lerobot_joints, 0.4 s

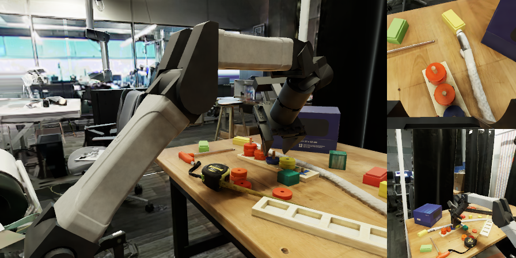R joints 0 136 135 -67 -38 -60, 523 73 45, 30 62 -73, 92 -40 3, 50. Camera 14 -326 234, 54 82 -20, 83 -55 -2
{"j1.pos": -0.3, "j2.pos": 136.4, "j3.pos": 134.7, "j4.pos": -66.6, "j5.pos": -38.3, "j6.pos": -59.6, "grip.pos": 67}

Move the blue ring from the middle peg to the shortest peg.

{"j1.pos": -0.1, "j2.pos": 137.4, "j3.pos": 133.9, "j4.pos": -66.4, "j5.pos": -38.2, "j6.pos": -58.8, "grip.pos": 67}
